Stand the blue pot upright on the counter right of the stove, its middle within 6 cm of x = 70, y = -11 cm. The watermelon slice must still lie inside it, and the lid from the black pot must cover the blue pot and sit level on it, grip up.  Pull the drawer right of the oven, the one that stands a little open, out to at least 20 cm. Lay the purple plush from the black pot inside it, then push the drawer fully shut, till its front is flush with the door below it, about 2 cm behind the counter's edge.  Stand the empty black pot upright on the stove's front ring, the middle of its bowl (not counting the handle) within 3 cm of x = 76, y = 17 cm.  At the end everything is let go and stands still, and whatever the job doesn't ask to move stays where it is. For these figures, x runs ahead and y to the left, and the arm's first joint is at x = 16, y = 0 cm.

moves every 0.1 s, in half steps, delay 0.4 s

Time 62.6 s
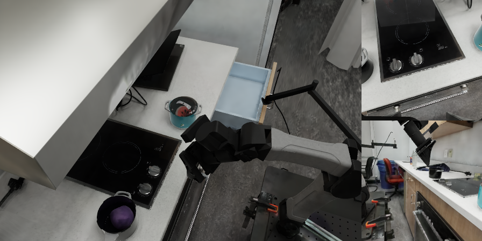C550 R513690362445574539561503580072

R427512460503486490500
R443518469503490490500
R445522470504488489500
R440520466504486487500
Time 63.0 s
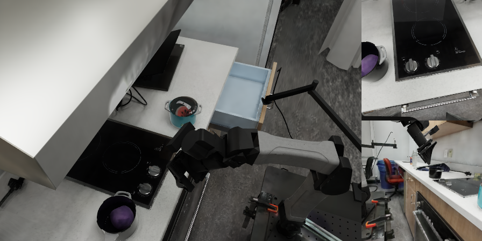C550 R504689355443575533553503585072

R426518457504482489500
R442524465504486487500
R448530464503484484500
R448530464503484484500
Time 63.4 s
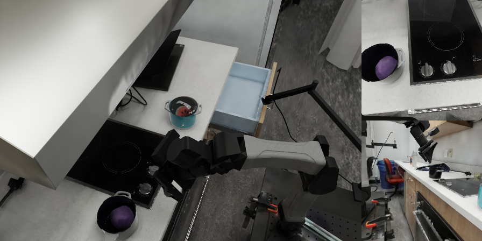C550 R494688348440575529546502589072

R443528461502482486500
R449532463500482485500
R467536473501486484500
R473536479501488484500
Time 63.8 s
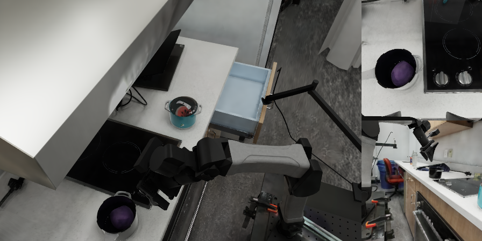C550 R485687341438575525539501592072

R476538482501490484500
R475538481500490485500
R476540482500490485500
R480542483501490484500
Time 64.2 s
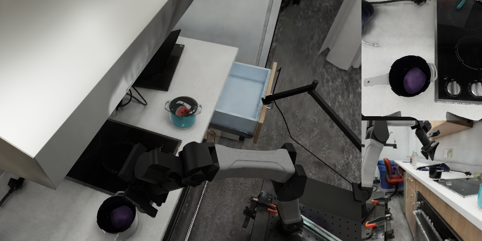C550 R477686336437575521532501595072

R480540485502490486500
R480542485502492486500
R480542485502492486500
R483542488500492485500
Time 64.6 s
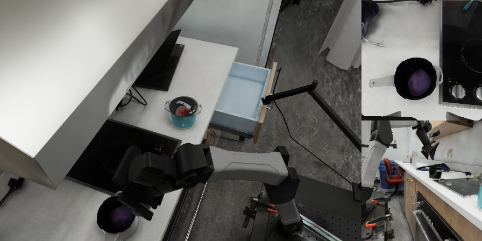C550 R474685333437575519529501596072

R488542492500494485500
R493544496500496485500
R492542498502496486500
R490542497502496488500
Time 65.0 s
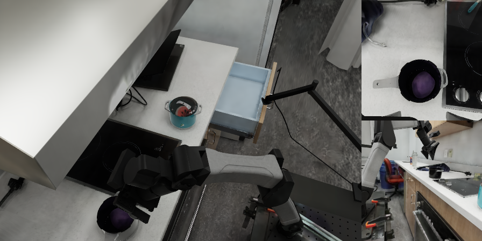C550 R472685331436575517526500596072

R490542497502496488500
R492538498501498490500
R496528499501498492500
R498512499
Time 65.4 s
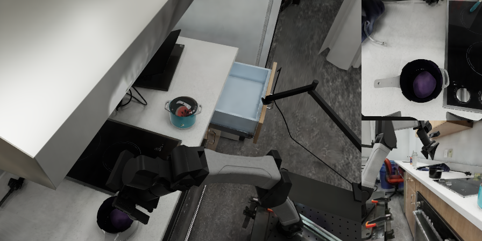C550 R472685331437576517526500597072

hold
R499496502
R499496502
R499496502
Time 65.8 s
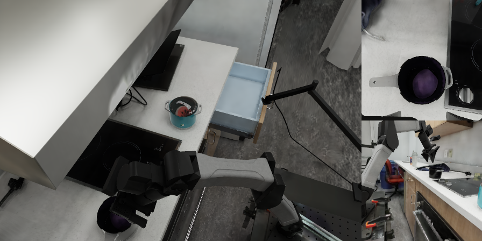C550 R471690330441579516524498597072

R499496502
R499496502
R499496502
R497496501
R499496502
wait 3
R475516505501508503495
R449532509503514505495
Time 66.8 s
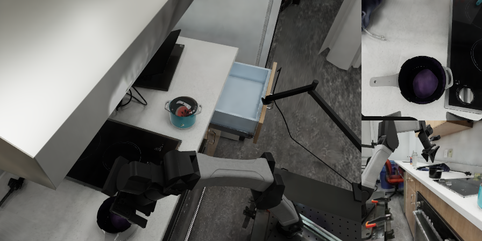C550 R471690330441579516524498597072

R451532507501514504500
R441544515502518507495
R433544518503522511493
R424536520505524516500
R431540518505520516500
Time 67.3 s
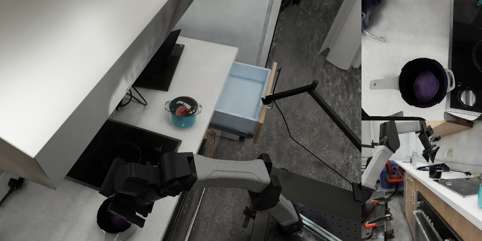C550 R468692330441579516524498597066

R446544518504516514500
R480528508502510507505
R511518499498506499505
R527500496499490497500
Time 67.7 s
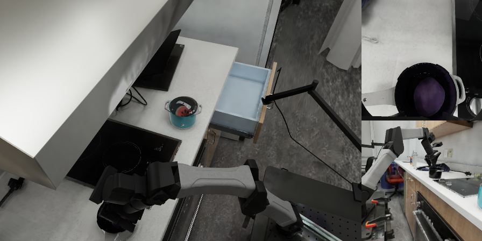C550 R461701330443580519529498596061

R540500494499474491500
R547500492500460487500
R549498491499450485500
R555498492499448483500
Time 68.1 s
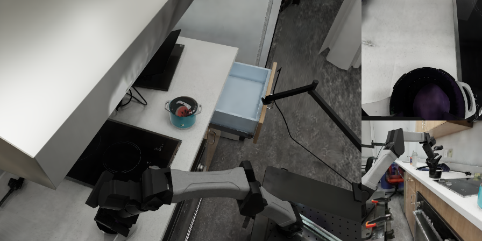C550 R459706330443579520531498595065

R563498495500446481500
R575496497501446477500
R585496498502444473500
R580492499502450475500
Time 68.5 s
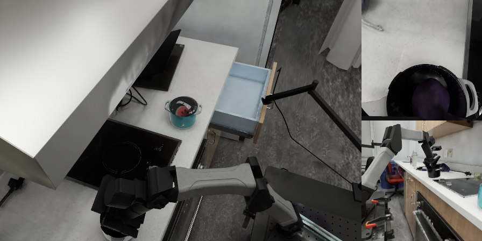C550 R463707328444582510514498599065

R578488500501456477500
R561486501500470485500
R543480503499482491500
R534458507499492504500
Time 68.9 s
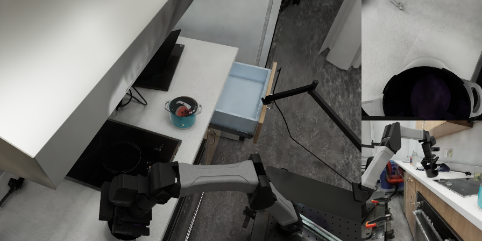C550 R469708327451587497488497599065

R531436508499496510500
R523430507498508512500
R513430506498520512500
R504448508499530508507
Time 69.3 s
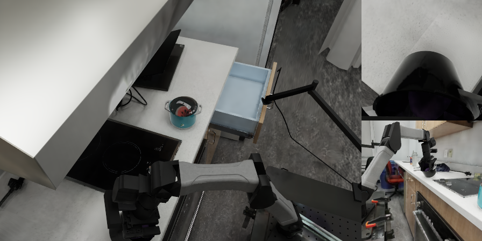C550 R475709326460591490473498596065

R498462508501534504507
R495482509503538499500
R495500509504532495500
R494518506503532490500
